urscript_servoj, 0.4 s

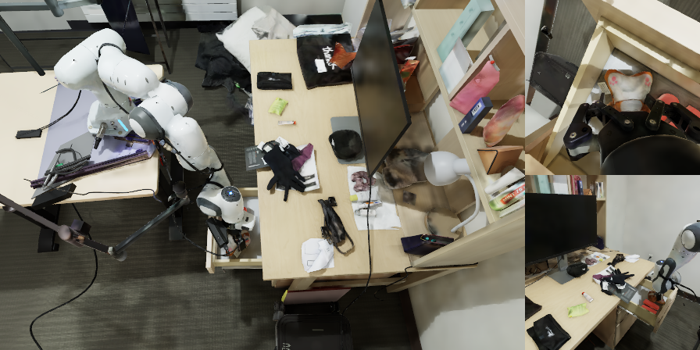R joints -41 78 -9 -83 -16 171 -51, 416 -506 -176, -4 -26 -97, -44 87 -22, 87. Camera 475 -904 1275, 6 44 -90, 99 -10 1
servoj([-0.7133, 1.3629, -0.1648, -1.4573, -0.2794, 2.9760, -0.8980])
rq_move(3)

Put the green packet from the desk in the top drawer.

servoj([-0.7132, 1.3562, -0.1642, -1.4698, -0.2804, 2.9791, -0.9051])
rq_move(1)
